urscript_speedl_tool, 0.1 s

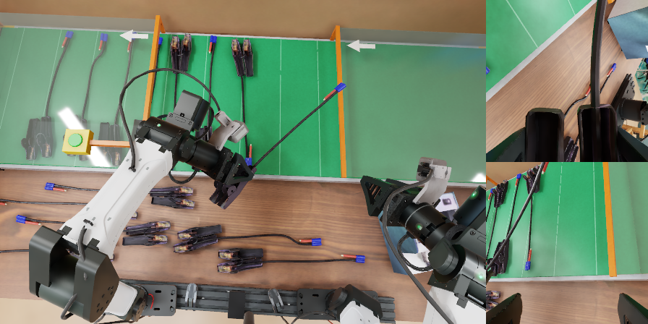R 275 595 110, -32 63 71, 89 46 0, 65. L 8 691 153, 74 65 -17, 52 -72 -46, 56. Camera 858, 2 97 25, 100 -2 0

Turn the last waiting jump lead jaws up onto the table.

speedl(in_tool([0.001, 0.045, -0.055, -0.29, 0.11, -0.16]), a=5) # right
rq_move(76) # right
speedl(in_tool([-0.015, 0.001, 0.034, 0.14, -0.16, 0.29]), a=5) # left
rq_move(145) # left
